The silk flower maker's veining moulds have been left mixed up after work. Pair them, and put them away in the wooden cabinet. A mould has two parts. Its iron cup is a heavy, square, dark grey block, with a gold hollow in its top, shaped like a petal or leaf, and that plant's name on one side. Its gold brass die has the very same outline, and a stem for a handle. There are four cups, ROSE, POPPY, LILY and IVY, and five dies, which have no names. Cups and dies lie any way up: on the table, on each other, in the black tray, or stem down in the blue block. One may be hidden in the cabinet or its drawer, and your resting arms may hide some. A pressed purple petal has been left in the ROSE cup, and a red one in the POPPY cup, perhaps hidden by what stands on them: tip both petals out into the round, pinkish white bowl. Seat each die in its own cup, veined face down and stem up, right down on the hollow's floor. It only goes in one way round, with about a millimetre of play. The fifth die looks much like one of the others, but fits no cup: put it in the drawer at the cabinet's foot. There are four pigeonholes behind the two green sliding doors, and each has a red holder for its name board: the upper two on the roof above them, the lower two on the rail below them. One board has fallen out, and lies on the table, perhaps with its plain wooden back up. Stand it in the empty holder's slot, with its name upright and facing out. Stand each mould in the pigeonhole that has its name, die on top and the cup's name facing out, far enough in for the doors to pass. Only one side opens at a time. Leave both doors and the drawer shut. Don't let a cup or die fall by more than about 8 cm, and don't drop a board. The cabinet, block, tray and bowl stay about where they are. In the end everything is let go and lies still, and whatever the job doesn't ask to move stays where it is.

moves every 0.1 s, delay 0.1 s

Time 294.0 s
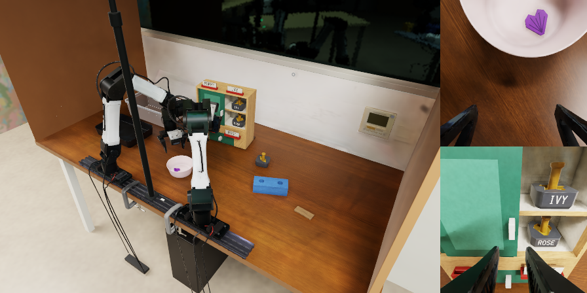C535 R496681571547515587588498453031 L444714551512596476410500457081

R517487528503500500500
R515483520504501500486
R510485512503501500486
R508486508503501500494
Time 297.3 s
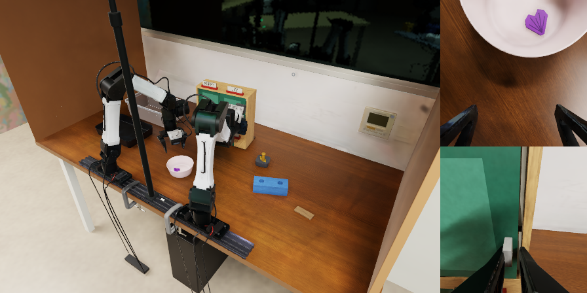C535 R525680566545514588589500455017 L444714551512596476410500457081

R500497498
R500497499
R500497499
R501497499
R501498499
R501498500
R501498500
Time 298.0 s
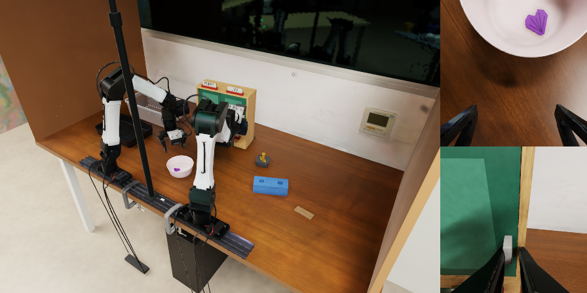C535 R526680565546514588589499454017 L444714551512596476410500457081

hold
R501498500
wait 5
L499499500500497500500
L497498501499495499500
L493496502499489499500
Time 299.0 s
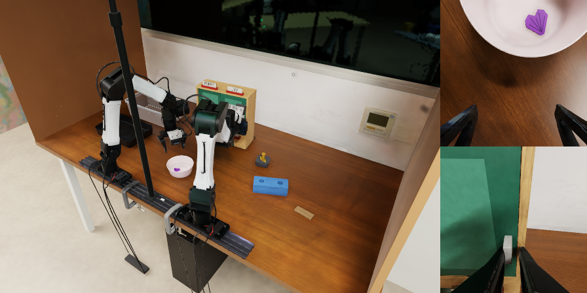C535 R526680565546514588589499454017 L444714551512596476410500457081

L490493503499485498500
L488490503500479497500
L486489504500476496500
R494499493500500500507 L484489503499474497500
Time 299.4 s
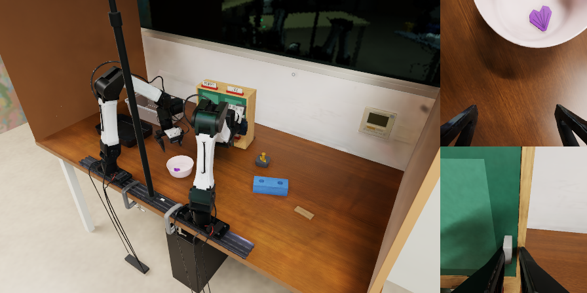C535 R526680565546514588589499454017 L441712553518596479417503444081

R488499487500500500507 L484490503498473497500
R474501483 L485491503498472497500
R462506483498498502500 L485491503497472497500
R466512492496496502500 L490493502497480498500
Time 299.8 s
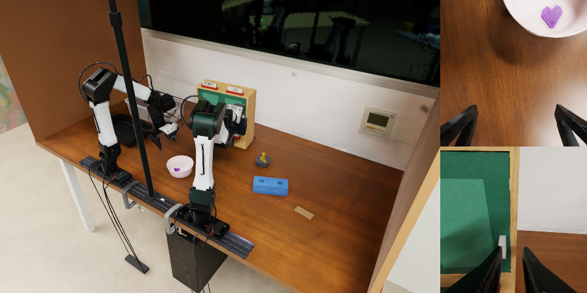C535 R524676560551510586586499449024 L435709555526595486435507424081

R460514505496494503500 L492495502498482498500
R456517514496494503500 L492496501498483498500
R447517520496493504500 L489495501498481498500
R447516524496494504505 L489494503498481497500
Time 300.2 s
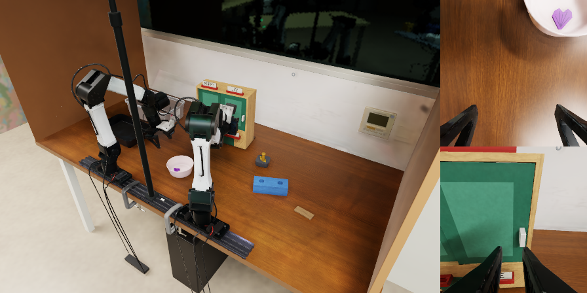C535 R514675559551510585586499449024 L432707556530595491450507414081

R450515528496495503505 L490494503498481497500
R450515530497495503500 L490494503498481497500
R463518523496495502500 L493496501498486498500
R462518523496495502500 L493497501498486498500
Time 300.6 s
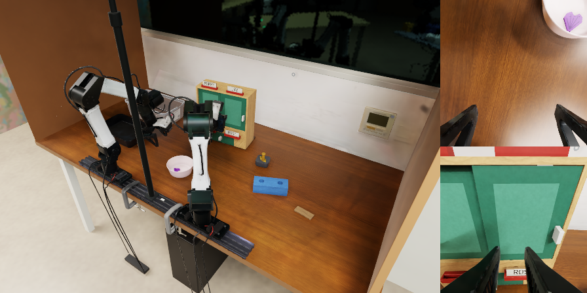C535 R501674564551510586586500449029 L428704557534594496467509406081

R458518526495495502500 L492497501498485498500
R448518530496494502500 L490495502499482498500
R459518524496494502500 L493496502499486498500
R460520523496494502500 L492497503499486499500
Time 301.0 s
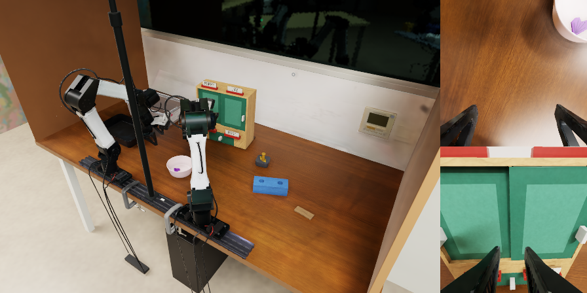C535 R490674570551511585586500449029 L426702558537593502482509402081

R457520526496494502500 L490498503498484499500
R448520531496493501500 L488497504499482499500
R445520532496493501500 L485495505499478498500
R447521532496493501500 L483494506499475498500
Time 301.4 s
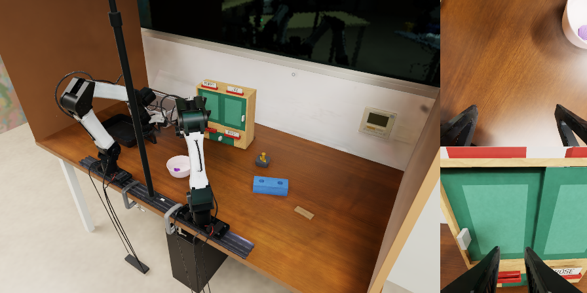C535 R482674576552511585585500448029 L424701559539592506495509401081

R460521525497494501500 L486497505499481499500
R467521522496494501500 L486497505499480499500
R470522522496494500500 L483497505498477500500
R472521519496493501500 L480494506498474499500
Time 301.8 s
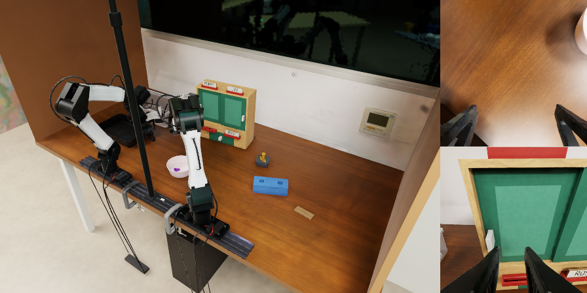C535 R475673582553510584585501447029 L420698561540590514515509402081

R474524514495492500500 L479494506498472499500
R477524511495492500500 L478496505497471499500
R478524511495491501500 L477497505497471499500
R477523512495491501500 L477496505497470499500
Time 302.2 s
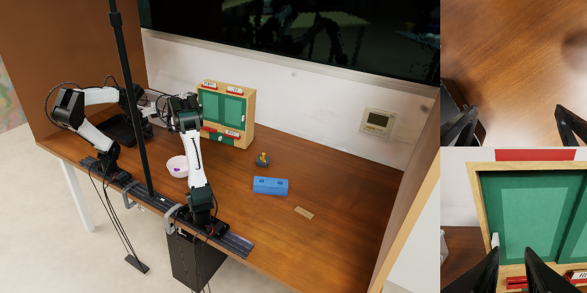C535 R474673583553510584584501446029 L415694563539589525540509409081

R477523512495491501500 L477496505497470498500
R480520510496492500500 L477496505497470498500
R485513506498493500500 L476496505497470498500
R492506504499495501500 L476496505497470499500
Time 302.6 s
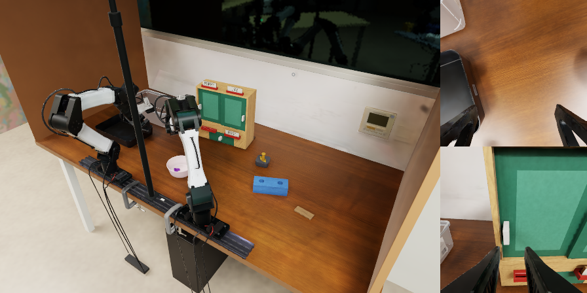C535 R469679585549513586587499451029 L409691565534587536566505425081

R496500503 L477496506498471499500
R499499501 L482497505498477500500
L483496505499479500500
L484495505499481500500
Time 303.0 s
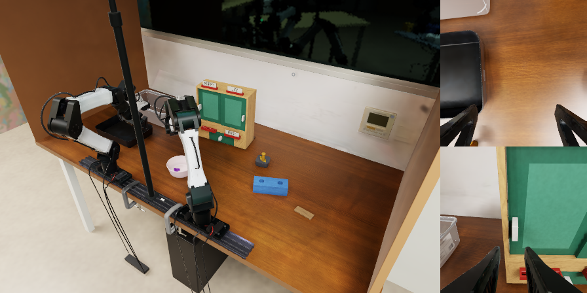C535 R468679586546514588589500454029 L404690566528587540580502440081

L485493506500482499500
L488493506501485500500
L488492506501486500500
L488491506501486500500
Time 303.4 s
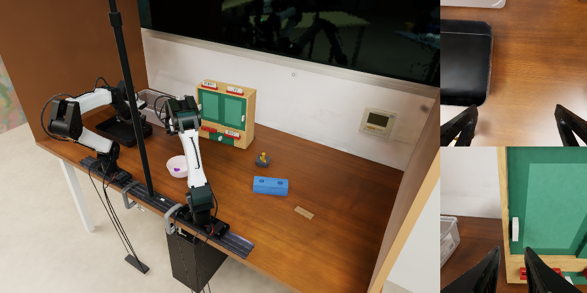C535 R468679586546514588589500454029 L402690567524588542587500452081

L489490506502488500500
L490489507503489500500
L490489507502489501500
L492490506502491501500
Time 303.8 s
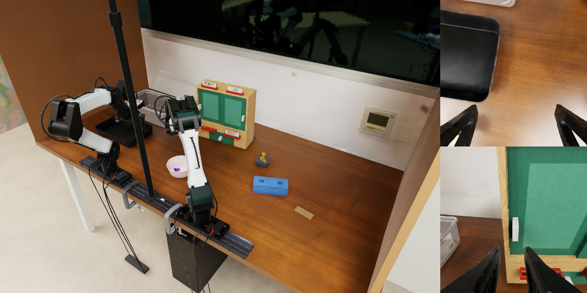C535 R468679586546514588589500454029 L400689567521587544591498459081

L493491506502493501500
L494492505502495502500
L495492505502496502500
L495492505502496502500
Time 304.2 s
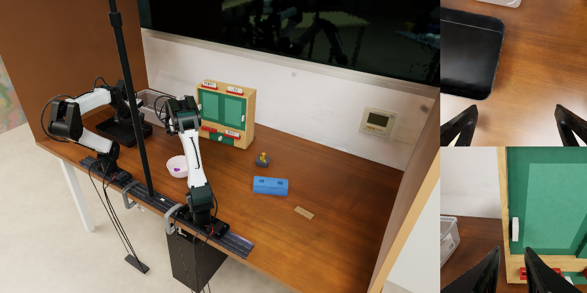C535 R468679586546514588589500454029 L399689567520587544593498463081

L496493505502496501500
L496495504502497501500
L497498502
L498498502
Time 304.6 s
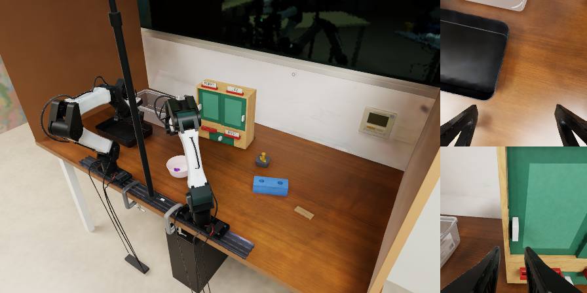C535 R468679586546514588589500454029 L398687568517587546594500466081

hold
hold
hold
hold
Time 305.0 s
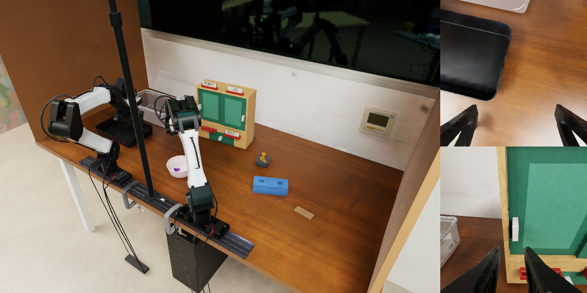C535 R468679586546514588589499454029 L398687569517587547594500466081

R507500508
R515499517
R516498523
R516499528
R507504521500498499488
R501506514499498499488
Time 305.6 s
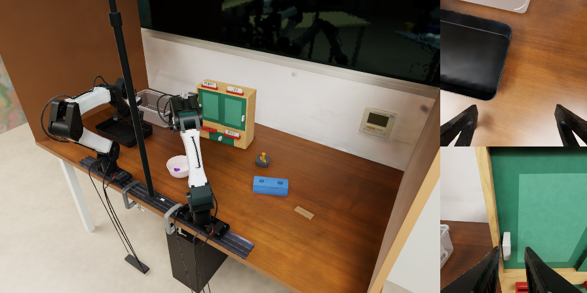C535 R473678591548513587587501451026 L398687569517587547594500467081

R498505509499498499494
R499503508
R499503507
R499504507
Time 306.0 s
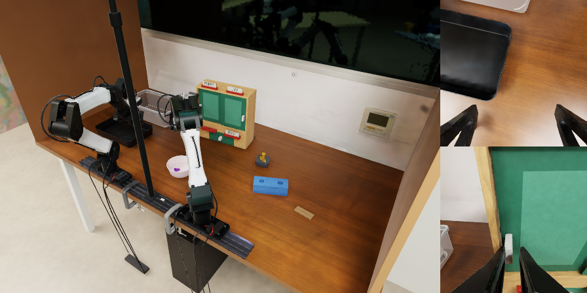C535 R473678592548513587588501452017 L398687569517587547594500467081

R511504499
R523503492
R534502484
R540502476
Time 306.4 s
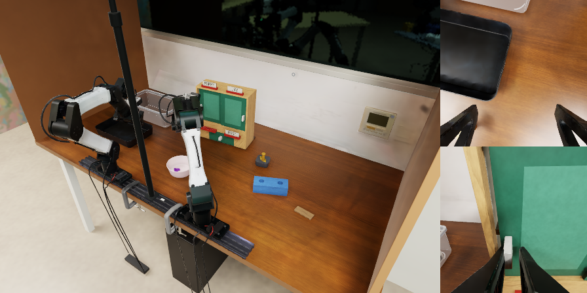C535 R476680592546514588588501453017 L398687569517587547594500467081

R533493479
R529487480
R525487481
R525487481
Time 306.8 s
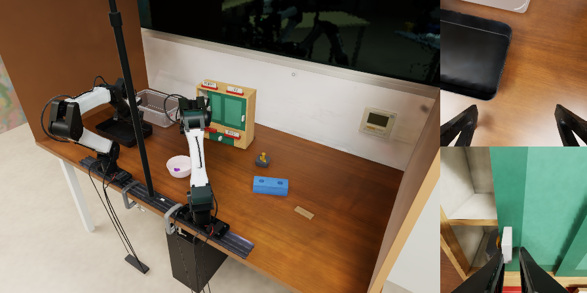C535 R487683587546516587588499453017 L398687569517587547594500467081

R519487484
R517487486
R516487486
R516487486
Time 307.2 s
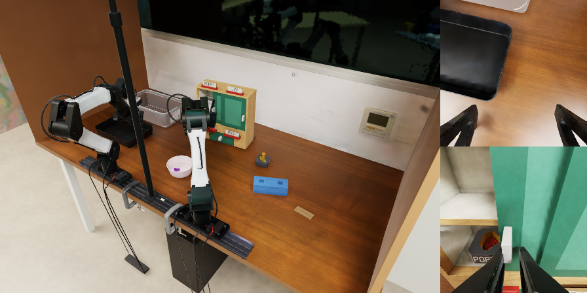C535 R492683584546516588589499454017 L398687569517587547594500467081

R514487487
R512487488
R513487487
R514487487
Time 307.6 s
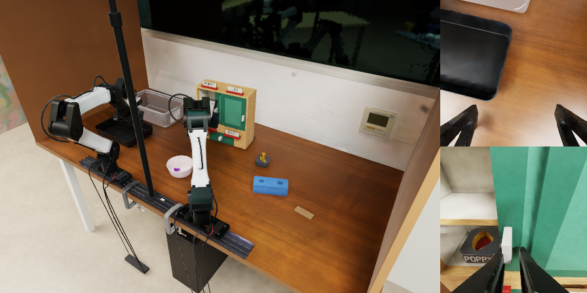C535 R495683583545516588589499454017 L398687569517587547594500467081

R514487487502501499500
R510487488
R508487489503501499500
R508487490503502499500
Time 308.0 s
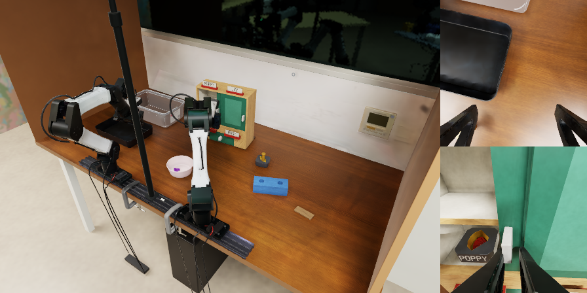C535 R496683582544516588590499455017 L398687569517587547594500467081

R508488490502503499500
R508488490502503499500
R509487490502503499500
R507489492502502499500
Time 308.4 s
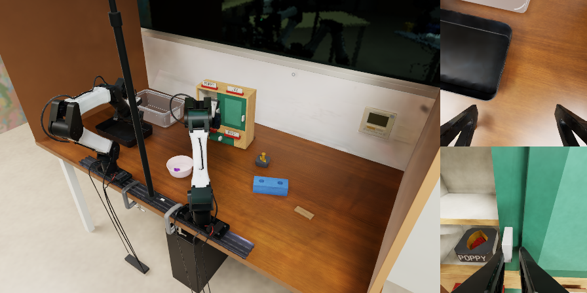C535 R497682581545516588589499455017 L398687569517587547594500467081

R504491495
R502496497
hold
hold
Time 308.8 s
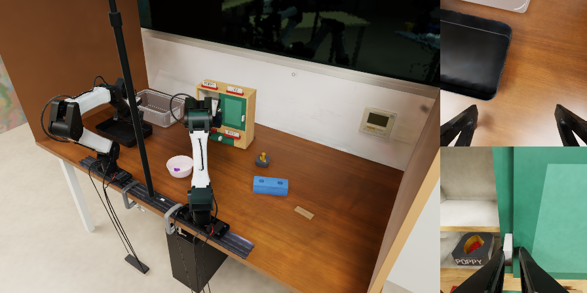C535 R498680580545514588589499454017 L398687569517587547594500467081

hold
R494501492500501500507
R487501484500501500507
R476504478499501501518
R467508476497501502515
R467509483497499503507
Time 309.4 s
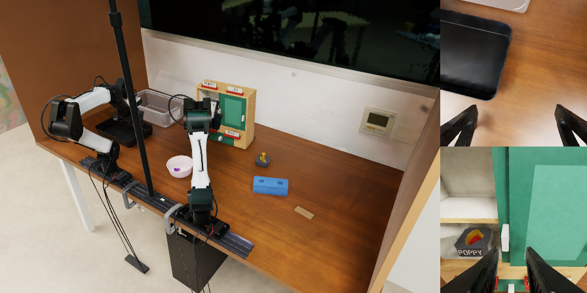C535 R495679573548514587588498452038 L398687569517587547594500467081

R466515500496499504535
R467521514494499506535
R464522522493499507516
R472519531496499507500
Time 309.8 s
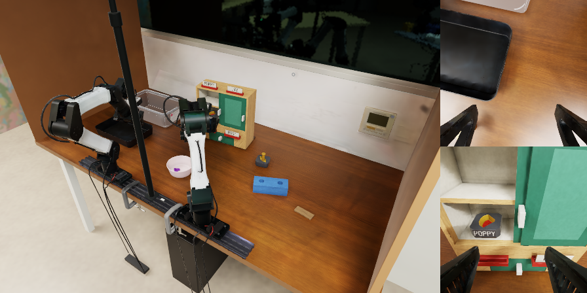C535 R487683572548521585588496452073 L398687569517587547594500467081

R482518532498499506500
R488518530498499505500
R489518527497498504500
R489516523497498504500
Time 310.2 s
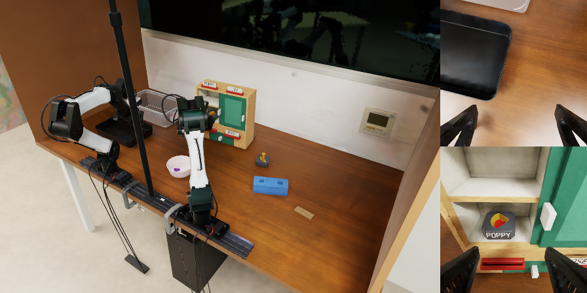C535 R484685579548525584587498451073 L398687569517587547594500467081

R491514521498498503500
R493514520499497503500
R494515519498497503500
R495516519498497503500
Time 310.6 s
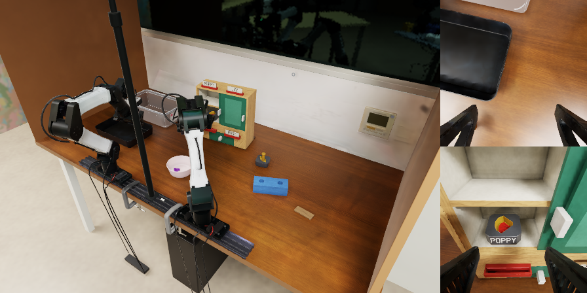C535 R484685583549526584587498450073 L398687569517587547594500467081

R493516519498497503500
R492516518498496503500
R491516515498496503500
R491516513498496503500
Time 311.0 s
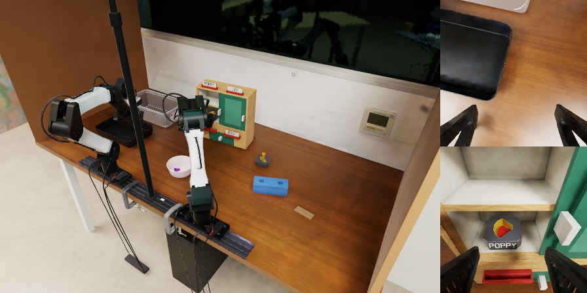C535 R485686585549526583587498450073 L398687569517587547594500467081

R491515512498496503500
R491516512498496503500
R491516512498496503500
R492514508498497502500
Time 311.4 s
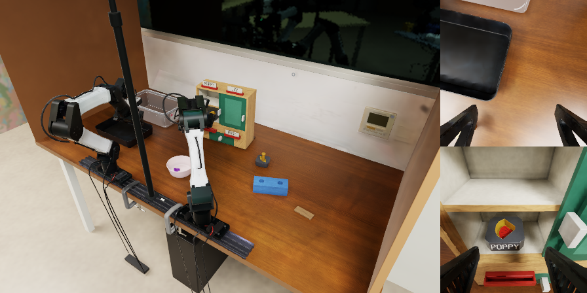C535 R484687587547527584587499451073 L398687569517587547594500467081

R494508505
R496501503
R497499502
hold
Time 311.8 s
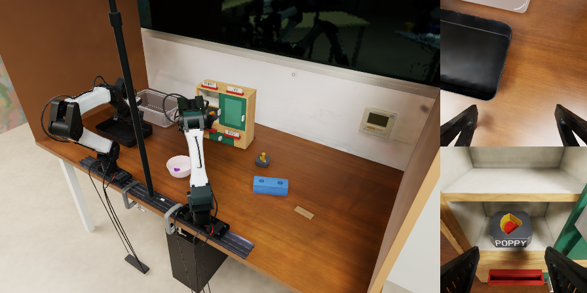C535 R483689588546528584588500453073 L398687569517587547594500467081

hold
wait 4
R503503507
R506506514
R505506512
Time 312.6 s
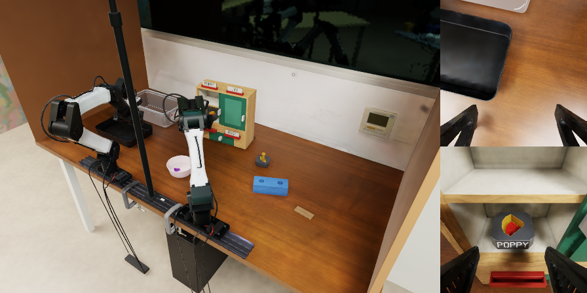C535 R483690590545528585588500453073 L398687569517587547594500467081

R508506511
R510503511
R511502511
R509503507
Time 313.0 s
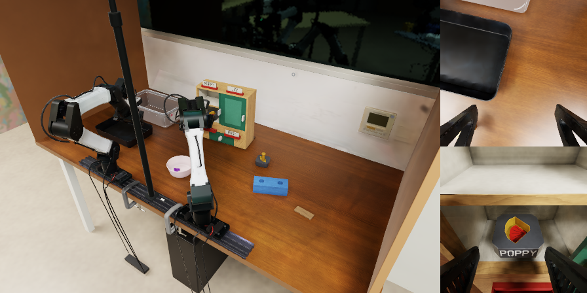C535 R484692594545528585588501453073 L398687569517587547594500467081

R508503506
R507503507
R508502508
R509503508
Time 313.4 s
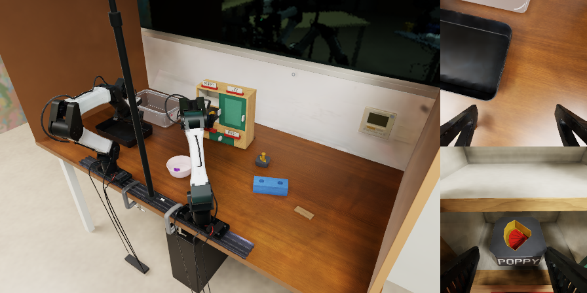C535 R485693596545528584588501452073 L398687569517587547594500467081

R508502507
R505501504
R503501502
R502500502
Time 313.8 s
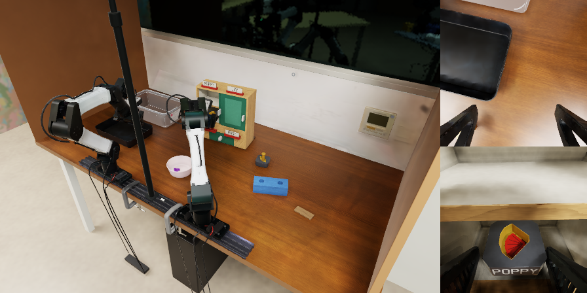C535 R487693598546529584588501452073 L398687569517587547594500467081

R502500502
R502500502
hold
hold
hold
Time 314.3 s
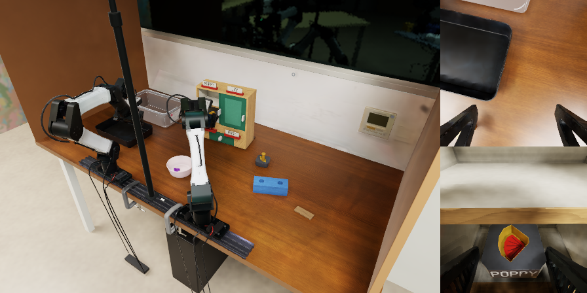C535 R487693598546528584588500452073 L397687569517587547594500467081

hold
hold
R500500500500499500460
R500500500500499500460
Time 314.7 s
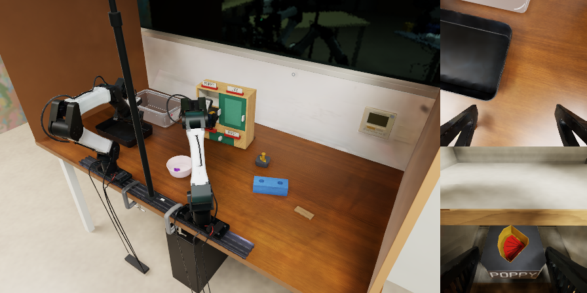C535 R487693598546529584588499452067 L397687569517587547594500467081

R496496496501499500460
R493492493501499501460
R493492493501499501460
R494492493
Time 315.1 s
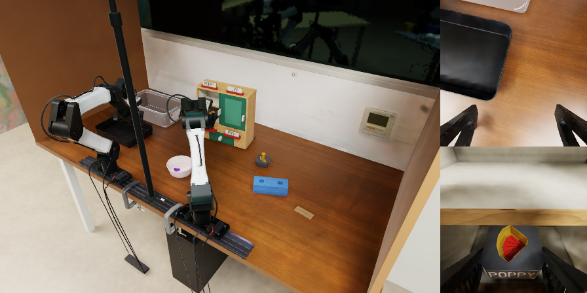C535 R487693598546529584588499452060 L397687569517587547594500467081

R496492493
R496492493
R496493493
R496493493
R496493495
R497493497
R497493499
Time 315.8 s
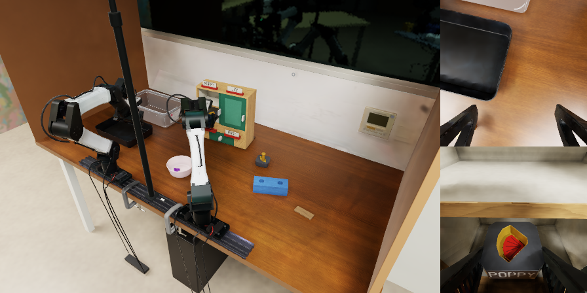C535 R487693597545529585589499454060 L397687569517587547594500467081

R498494500
R498494500
R498494500
R498494501
R499494501
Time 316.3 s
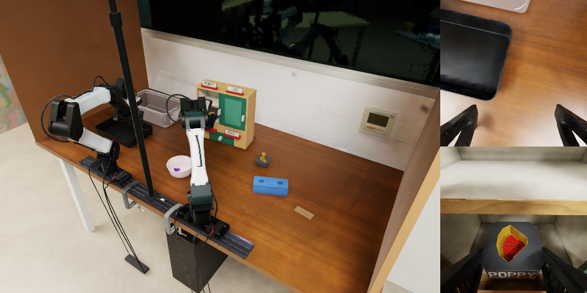C535 R487693596545529584588499453060 L397687569517587547594500467081

R500494501
R500494501
R500495501
R500495501
R500495501
R500495501
R500495501
R500495501
R500495501
R500495501
R501495501
R501496501
R496496491
R490497481
R486498472
